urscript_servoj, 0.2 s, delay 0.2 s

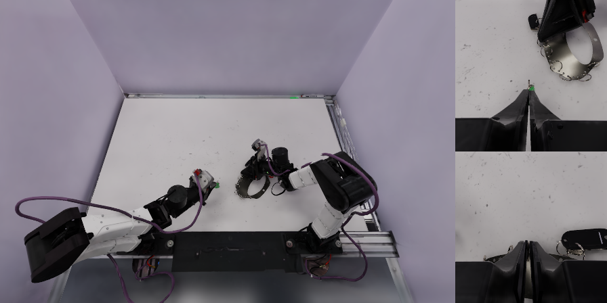R joints 24 101 28 42 -35 7, 290 -65 29, 40 81 -42, 72 -56 -40, 2. L joints -56 62 9 39 -10 -2, 199 60 103, 67 -70 -25, -72 -69 -1, 4. Camera -110 11 854, 52 -1 -86, -1 -100 0
servoj([0.4111, 1.7661, 0.4970, 0.7265, -0.6188, 0.1184]) # right
rq_move(249) # right
servoj([-0.9723, 1.0781, 0.1502, 0.6840, -0.1682, -0.0418]) # left
rq_move(245) # left

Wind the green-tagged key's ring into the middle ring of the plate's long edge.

servoj([0.4281, 1.7287, 0.6870, 0.2272, -0.5993, -0.0255]) # right
rq_move(255) # right
rq_move(255) # left
